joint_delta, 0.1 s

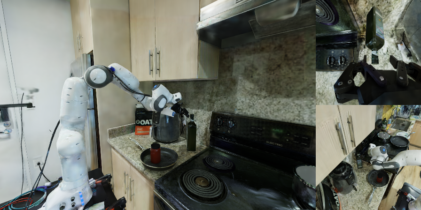R joints -6 9 -2 -118 -6 176 4, 740 -90 305, 74 -11 -66, 13 99 -2, 70. Camera -36 -738 541, 61 78 -15, 79 -62 -1

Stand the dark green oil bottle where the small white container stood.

R508464492458491504522499
